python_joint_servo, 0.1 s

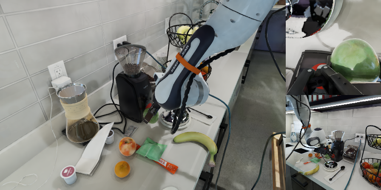R joints -9 25 10 -134 33 187 -37, 608 -46 61, 45 0 -89, -2 100 -1, 68. Camera 299 527 585, 43 -73 -53, -87 -48 -5
arm.servo_j([-0.164, 0.433, 0.181, -2.341, 0.582, 3.267, -0.648])
arm.gripper.move(0.068)

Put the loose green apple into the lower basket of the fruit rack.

arm.servo_j([-0.341, 0.187, 0.310, -2.513, 0.636, 3.175, -0.742])
arm.gripper.move(0.028)
